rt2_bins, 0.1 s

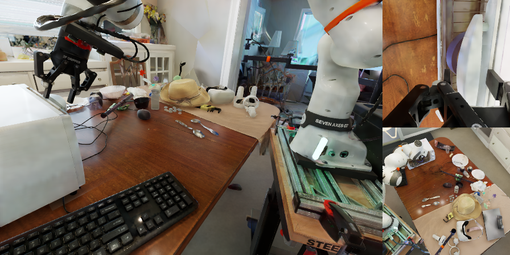R 710 304 201, 16 38 -91, 35 84 41, 50. Camera 248 651 356, 25 -87 -42, -95 -31 8

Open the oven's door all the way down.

0 128 128 128 127 128 128 225
